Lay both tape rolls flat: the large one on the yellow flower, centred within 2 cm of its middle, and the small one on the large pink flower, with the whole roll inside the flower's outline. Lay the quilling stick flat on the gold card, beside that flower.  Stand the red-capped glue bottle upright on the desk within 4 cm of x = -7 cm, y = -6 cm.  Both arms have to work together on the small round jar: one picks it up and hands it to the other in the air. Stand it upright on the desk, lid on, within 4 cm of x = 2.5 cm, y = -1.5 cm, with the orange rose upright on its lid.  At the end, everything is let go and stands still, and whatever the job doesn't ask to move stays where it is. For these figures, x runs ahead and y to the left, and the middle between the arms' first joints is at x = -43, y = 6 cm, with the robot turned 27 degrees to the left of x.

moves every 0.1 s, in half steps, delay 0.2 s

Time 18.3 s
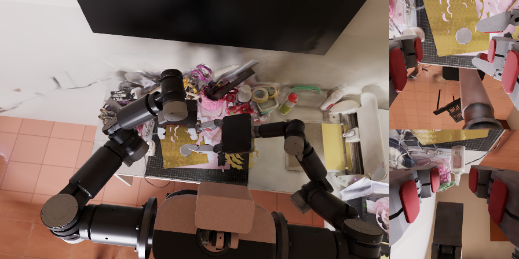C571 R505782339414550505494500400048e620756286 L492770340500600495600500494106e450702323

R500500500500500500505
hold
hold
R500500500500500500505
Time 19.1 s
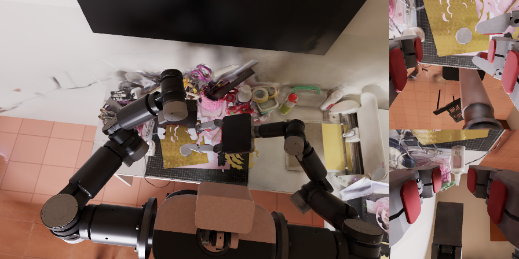C571 R505781339414550505494500400052e620756286 L492770340500600495600500494106e450702323

hold
R500500500500500500505
hold
hold
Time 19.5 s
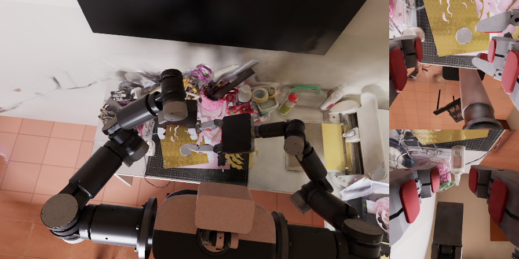C571 R505781339414550505494500400048e620756286 L492770340500600495600500494106e450702323

R500500500500500500507
hold
hold
R500500500500500500506
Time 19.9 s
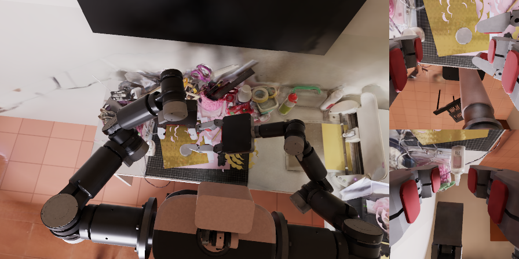C571 R505781339414550505494500400046e620756286 L492770340500600495600500494106e450702323

hold
hold
R500500500500500500506
hold
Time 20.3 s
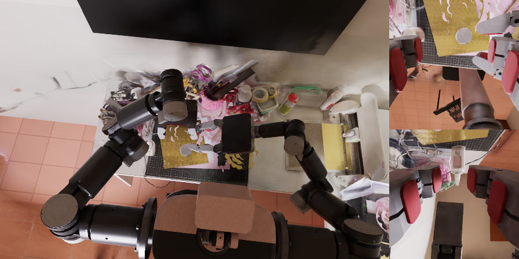C571 R505781339414550505494500400052e620756286 L492770340500600495600500494106e450702323

hold
R500500500500500500506
hold
hold
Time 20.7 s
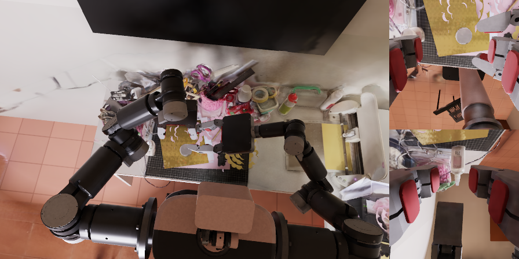C571 R505781339414550505494500400048e620756286 L492770340500600495600500494106e450702323

R500500500500500500505
hold
hold
R500500500500500500505
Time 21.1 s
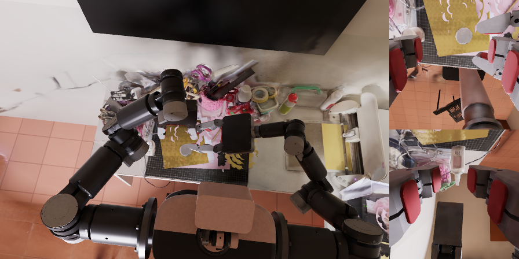C571 R505781339414550505494500400048e620756286 L492770340500600495600500494106e450702323

hold
hold
R500500500500500500505
hold
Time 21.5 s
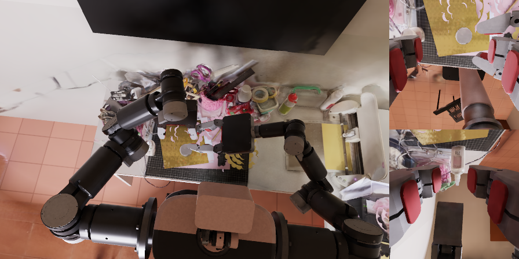C571 R505781339414550505494500400052e620756286 L492770340500600495600500494106e450702323

hold
R500500500500500500506
hold
hold
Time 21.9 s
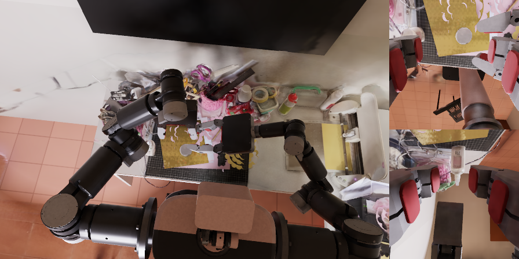C571 R505781339414550505494500400049e620756286 L492770340500600495600500494106e450702323

R500500500500500500506
hold
hold
R500500500500500500506
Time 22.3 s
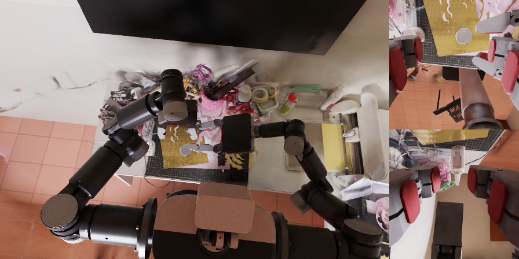C571 R505781339414550505494500400046e620756286 L492770340500600495600500494106e450702323

hold
hold
R500500500500500500507
hold
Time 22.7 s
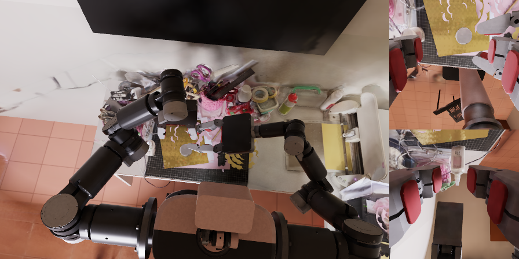C571 R505781339414550505494500400052e620756286 L492770340500600495600500494106e450702323

hold
R500500500500500500505
hold
hold
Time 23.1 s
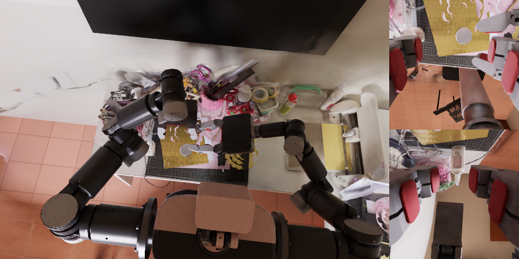C571 R505781339414550505494500400049e620756286 L492770340500600495600500494106e450702323

R500500500500500500506
hold
hold
R500500500500500500507
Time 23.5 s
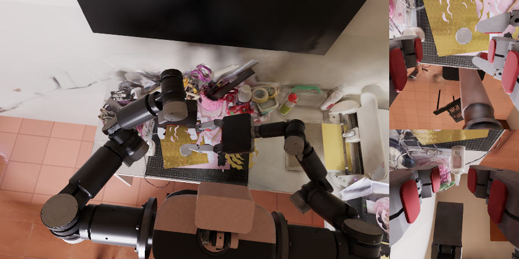C571 R505781339414550505494500400045e620756286 L492770340500600495600500494106e450702323

hold
hold
R500500500500500500507
hold
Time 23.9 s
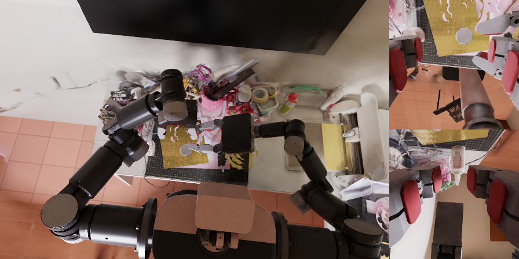C571 R505781339414550505494500400052e620756286 L492770340500600495600500494106e450702323

hold
R500500500500500500506
hold
hold
